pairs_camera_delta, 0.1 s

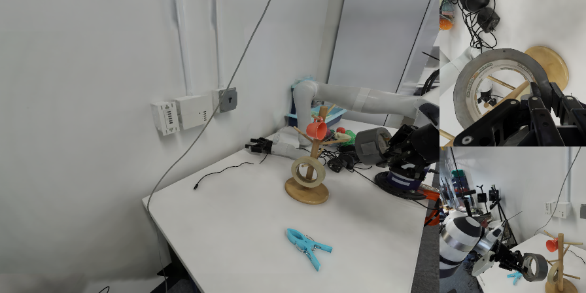R 429 37 467, 3 36 93, -28 90 -34, 16. Camera 513, -5 -89 -45

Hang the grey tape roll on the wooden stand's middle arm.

position x=-6 y=-13 z=+12 rotation rx=+2.1 ry=+0.8 rz=+4.8 grip=-16
